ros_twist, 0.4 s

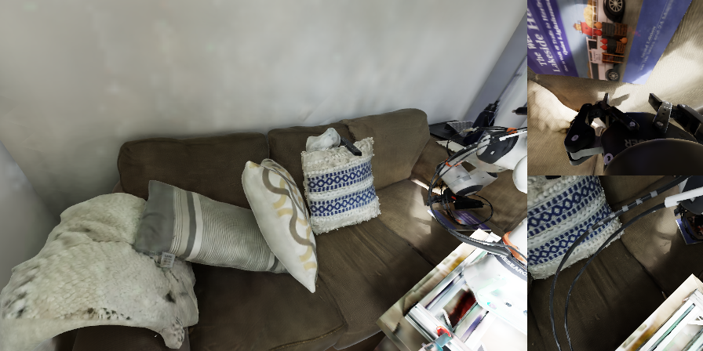R 356 -649 189, 35 -15 -92, 38 92 0, 88. Camera 56 706 986, 71 -43 -56, -50 -87 4

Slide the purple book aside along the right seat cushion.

twist: {linear: {x: 0.005, y: -0.006, z: -0.020}, angular: {x: 0.00, y: -0.01, z: -0.19}}
gripper: {position: 0.088}
